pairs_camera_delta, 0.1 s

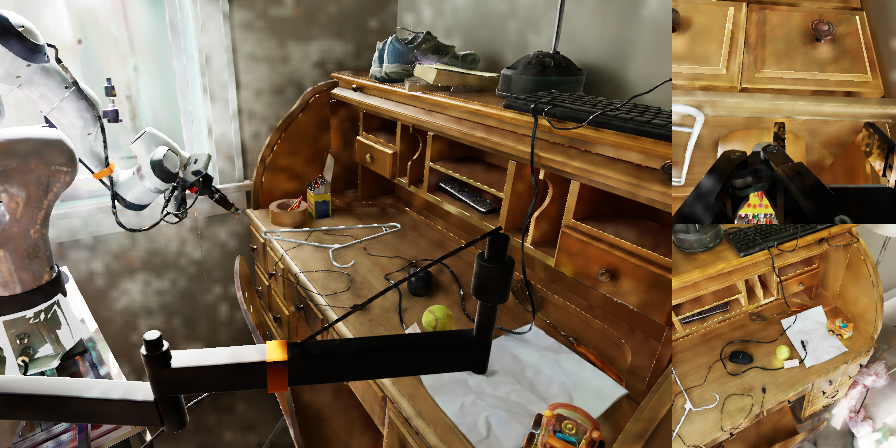R -310 -46 1382, 59 54 60, -50 -35 79, 60. Camera 751, 0 -91 -41

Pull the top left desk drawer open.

position x=+1 y=+26 z=+22 rotation rx=-0.9 ry=+1.0 rz=+3.9 grip=-1
